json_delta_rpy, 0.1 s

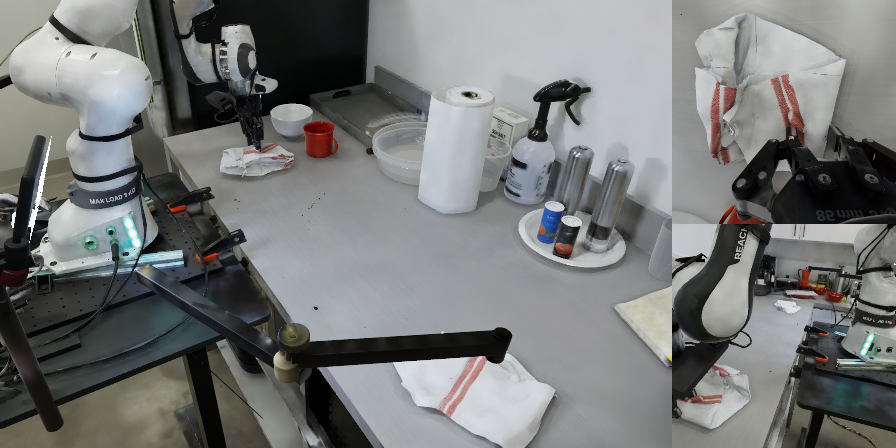R 443 347 20, 1 -15 -99, 1 99 -15, 44. Camera -96 -997 740, 43 70 -57, 86 -52 0

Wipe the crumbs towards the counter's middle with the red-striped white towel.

{"arm": {"position": {"x": 0.1, "y": -21.6, "z": -0.1}, "grip": 0.06}}
